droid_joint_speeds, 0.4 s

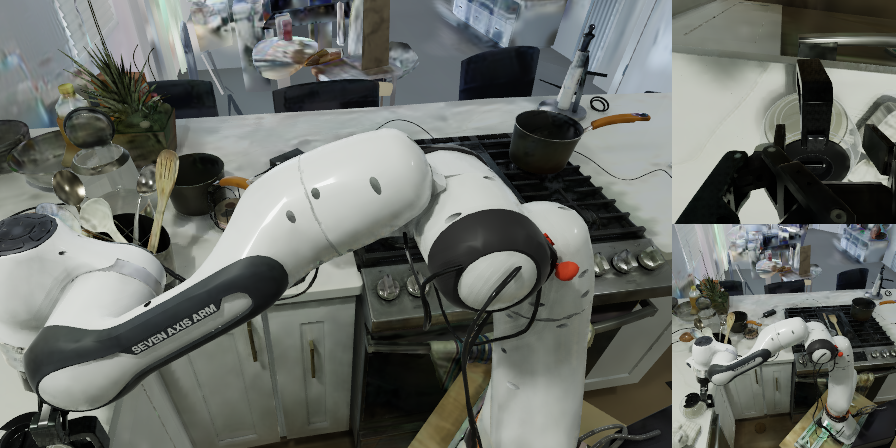R joints 17 14 28 -101 -4 128 -11, 497 472 140, 13 20 -97, -83 56 0, 61. Camera 6 438 756, 50 -58 -65, -75 -66 0

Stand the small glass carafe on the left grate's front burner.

[0.04, 0.12, -0.02, -0.03, -0.06, 0.14, 0.05, 0.38]
